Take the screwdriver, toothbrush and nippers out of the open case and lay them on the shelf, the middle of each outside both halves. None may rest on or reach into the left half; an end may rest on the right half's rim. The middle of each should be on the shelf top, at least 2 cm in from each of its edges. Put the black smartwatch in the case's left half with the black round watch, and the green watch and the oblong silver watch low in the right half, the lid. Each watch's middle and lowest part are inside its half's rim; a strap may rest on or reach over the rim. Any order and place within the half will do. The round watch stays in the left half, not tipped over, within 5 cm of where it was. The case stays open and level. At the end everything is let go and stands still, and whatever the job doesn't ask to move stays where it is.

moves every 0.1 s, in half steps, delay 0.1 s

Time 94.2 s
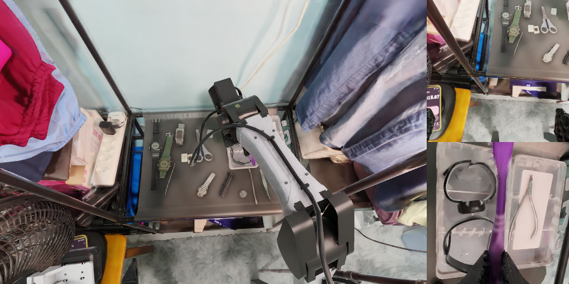C565 R520659334525591532594469516011 L455611250491573568599500513094

R416532495491518515500
R422536495491518515500
R440562495489516515500
R458576496491516515500
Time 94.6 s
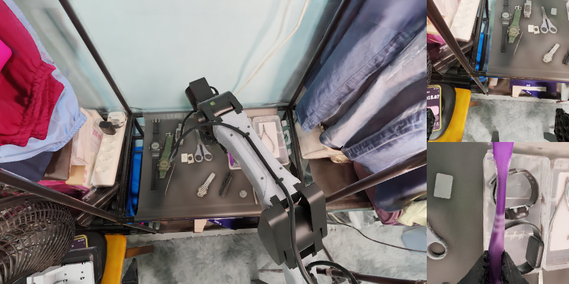C565 R507661334520593530597476510011 L455611250491573568599500513094

R474582500491514513500
R484582503489512507500
R486580505490506503500
R487572507492504501500
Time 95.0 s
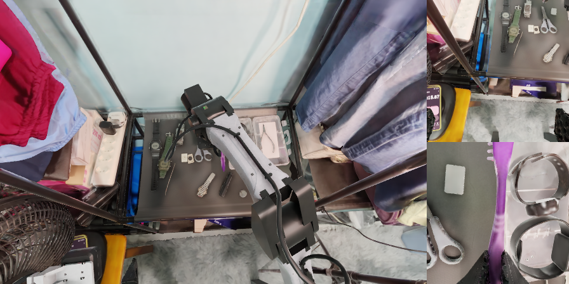C565 R504669333518595524598480506011 L455611250491573568599500513094

R489560507494502501500
R489544507
R491544505494500501500
R492548503494500501500
